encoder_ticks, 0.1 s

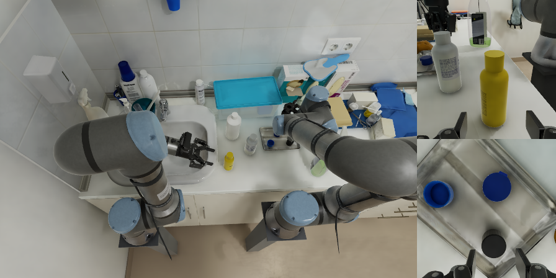R joints -87 -87 -135 -49 90 -42, 377 -417 64, 0 0 -100, 71 -71 0, 47. L joints -78 -96 -147 -72 29 138, 274 -14 81, -16 -93 -34, -99 17 0, 67. Camera -195 12 1015, 52 -1 -85, -4 -100 -1
1061,1061,516,1495,3072,1570,47,1156,957,380,1223,2376,3623,67

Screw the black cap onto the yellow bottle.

1062,1038,502,1532,3072,1572,47,1156,957,380,1223,2376,3623,68
